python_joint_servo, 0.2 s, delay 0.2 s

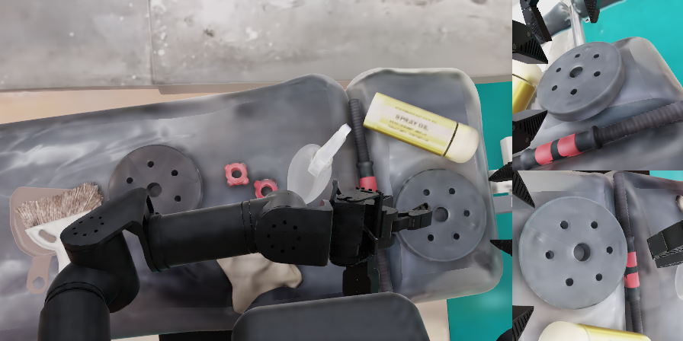R joints 40 -44 -28 -98 3 -14 78, 240 -398 19, 11 54 -83, 99 -16 3, 108. L joints -45 12 -85 -103 -70 -14 -56, 259 -237 75, 22 -64 -74, 38 75 -54, 58. Camera 147 43 1085, 20 -2 -98, -12 -99 0
right.servo_j([0.703, -0.761, -0.481, -1.708, 0.057, -0.238, 1.353])
right.gripper.move(0.108)
left.servo_j([-0.790, 0.209, -1.475, -1.802, -1.221, -0.248, -0.979])
left.gripper.move(0.058)

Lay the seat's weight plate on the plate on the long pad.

right.servo_j([0.690, -0.761, -0.464, -1.671, 0.058, -0.268, 1.346])
left.servo_j([-0.777, 0.203, -1.489, -1.783, -1.241, -0.244, -0.960])
left.gripper.move(0.057)
